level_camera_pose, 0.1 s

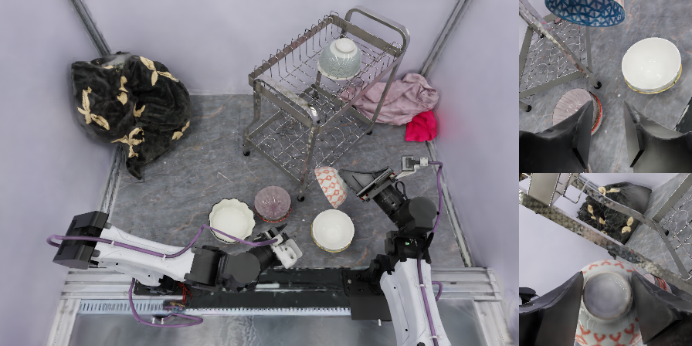R 204 698 395, -57 -13 81, 34 86 38, 51. L 48 741 253, 74 17 65, 57 36 -74, 31. Camera 954, -3 87 50, 100 3 0
R551674349443487581534586538051 L512685313574517565557536426031

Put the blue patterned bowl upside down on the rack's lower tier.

R554675351436490576544576547010 L512692315572537559546538420032
